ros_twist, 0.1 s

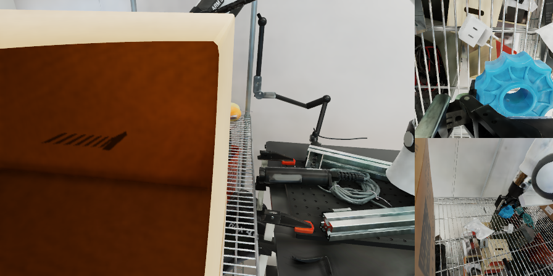R 683 93 105, 1 -1 -100, -10 100 -1, 81. Camera 402 604 482, 16 -88 -45, -98 -17 0

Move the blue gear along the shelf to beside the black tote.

twist: {linear: {x: 0.113, y: -0.028, z: -0.082}, angular: {x: 0.00, y: 0.00, z: 0.00}}
gripper: {position: 0.042}
